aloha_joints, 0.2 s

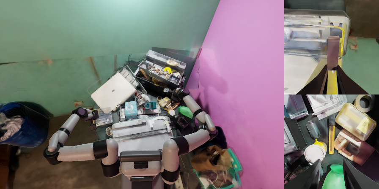R joints -52 58 -43 -98 3 41 -78, 496 -263 142, 0 24 -97, 95 -31 -8, 33. L joints -46 90 -50 -114 -57 -44 -38, 383 368 115, 26 8 -96, -27 96 1, 12. Camera -128 -7 1247, 53 -1 -85, -3 -100 -1
[-0.803, 1.579, -0.874, -1.992, -1.001, -0.767, -0.671, 0.14, -0.908, 1.005, -0.752, -1.708, 0.049, 0.722, -1.369, 0.36]

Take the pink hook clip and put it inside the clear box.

[-0.803, 1.579, -0.875, -1.992, -1.001, -0.767, -0.671, 0.06, -0.819, 0.948, -0.745, -1.683, 0.004, 0.703, -1.328, 0.38]
